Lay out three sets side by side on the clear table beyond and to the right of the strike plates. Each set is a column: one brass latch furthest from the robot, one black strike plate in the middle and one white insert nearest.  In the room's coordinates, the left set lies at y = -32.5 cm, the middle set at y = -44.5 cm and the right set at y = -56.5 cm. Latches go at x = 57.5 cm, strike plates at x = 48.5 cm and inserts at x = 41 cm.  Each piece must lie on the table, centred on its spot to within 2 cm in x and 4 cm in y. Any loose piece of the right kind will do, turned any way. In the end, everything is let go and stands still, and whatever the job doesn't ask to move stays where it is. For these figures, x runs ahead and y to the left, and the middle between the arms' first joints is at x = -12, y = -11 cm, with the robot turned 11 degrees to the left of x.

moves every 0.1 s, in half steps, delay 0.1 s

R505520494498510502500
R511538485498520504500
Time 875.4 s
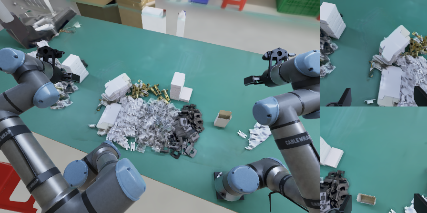C558 R612660380501588548600500499088 L396659386504587549600499495088

R522584476495546512460
R531624467493572519460
R537650463490594525460
R539664463488610529490
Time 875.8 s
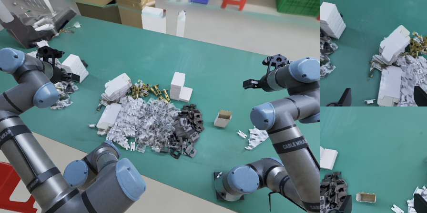C558 R614669378505589546598504482081 L396659386504587549600499495088

R539664463488620531467
R537662463486626531482
R537656463486628531494
R535652465486628531494
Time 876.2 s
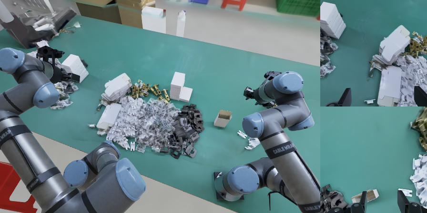C558 R619689373513592536577514438046 L396659386504587549600499495088

R535650465486630531500
R533648465486630531500
R533650465485630533500
R533650465485630533500
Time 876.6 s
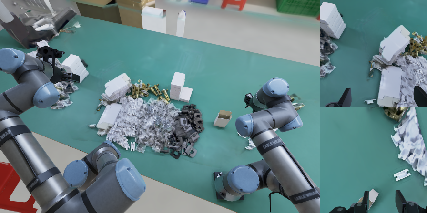C558 R623707369516596523532516407042 L396659386504587549600499495088

R533656463485630533500
R535662461485630533500
R535672461486626531500
R537680459486620529500
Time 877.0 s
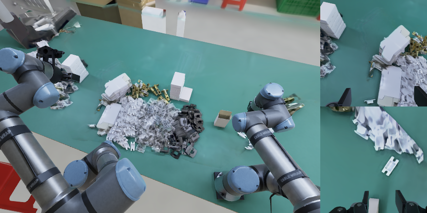C558 R627725365511599509477511403042 L396659386504587549600499495088

R529660467490598525500
R522636474491576519500
R515594483495550512500
R507558489497528506500
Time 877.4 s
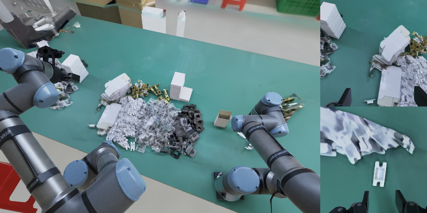C558 R630743361503600501440503420042 L396659386504587549600499495088

R503532494498514504500
R502516496498506502500
R500508498
hold
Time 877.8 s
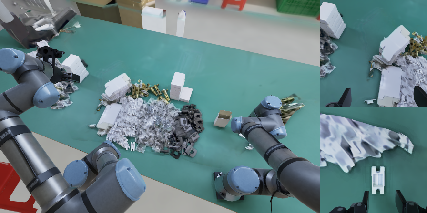C558 R631750360500600500431500427042 L396659386504587549600499495088

hold
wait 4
R506518500
R512538499
R514564499500502500500
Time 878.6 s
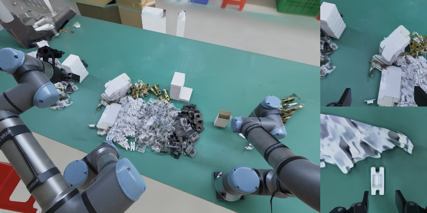C558 R631751360500600499431499428042 L396659386504587549600499495088

R514584499
R510580499
R508568499
R504552498
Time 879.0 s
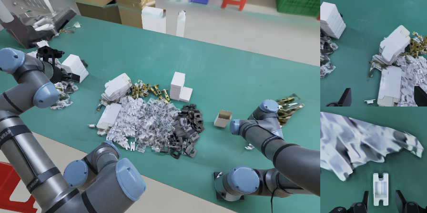C558 R633760360500600499431499428042 L396659386504587549600499495088

R502538498
R502526498
R500516500
R500508500
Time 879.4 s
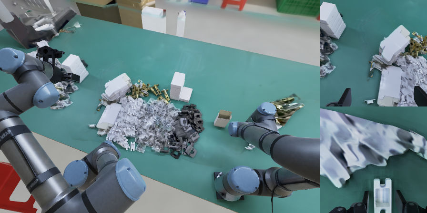C558 R633765360500600499430499428042 L396659386504587549600499495088

R500504500
hold
hold
hold
R500500500502500500460
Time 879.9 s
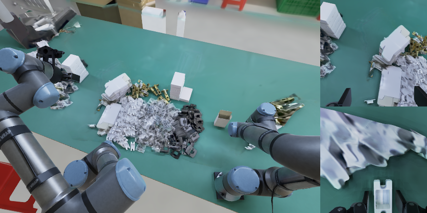C558 R633766360500600499430499428042 L396659386504587549600499495088

R500500500502500500460
R500500500500500500460
hold
R500486500500500500471
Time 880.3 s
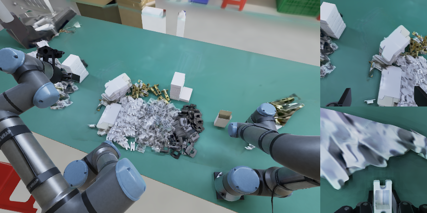C558 R633766360500600500430500428029 L396659386504587549600499495088

R500472500500500500476
R500452502500500500476
R500434502500500500476
R500434502
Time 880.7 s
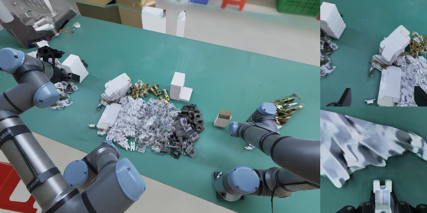C558 R633764360500600500430500428024 L396659386504587549600499495088

R500438502
R500456502
R500470502
R500484502
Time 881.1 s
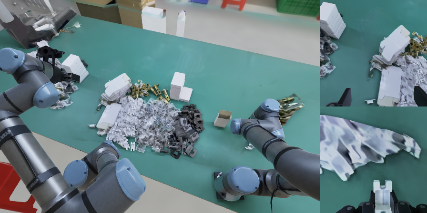C558 R633756360500600499430499428024 L396659386504587549600499495088

R500490502
R500496500
R500496500
hold
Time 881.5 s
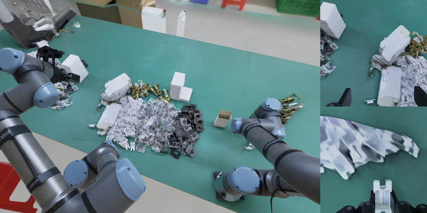C558 R633755360500600499430499428024 L396659386504587549600499495088

hold
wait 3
R503486510500494500490
R505470518500488500490
R515462559500470500490
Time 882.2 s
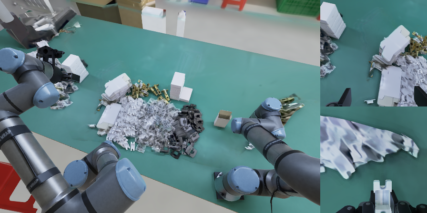C558 R633754360500600500431500428024 L396659386504587549600499495088

R524456596500452500490
R534470642500430500490
R538484671500414500490
R537522662500418500490
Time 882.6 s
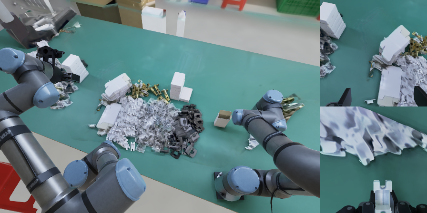C558 R636749370500600500445500417024 L396659386504587549600499495088

R531554640500428500490
R522584599500450500490
R515604563500468500490
R509594533500482500490
